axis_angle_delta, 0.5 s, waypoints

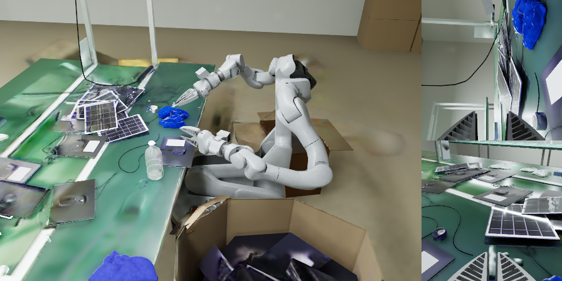R 521 -17 123, 74 56 -37, 61 -79 0, 7. L 444 251 122, 83 -55 -8, -9 1 -100, 31. Camera 129 1623 1037, 11 -82 -56, -99 -14 0

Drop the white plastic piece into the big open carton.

right position: -1.5 12.5 1.4; rotation: 0.03 -0.07 1.00 11.3; gripper: 0.0
left position: 3.9 -7.6 1.0; rotation: -0.14 -0.57 -0.81 9.5; gripper: 3.2
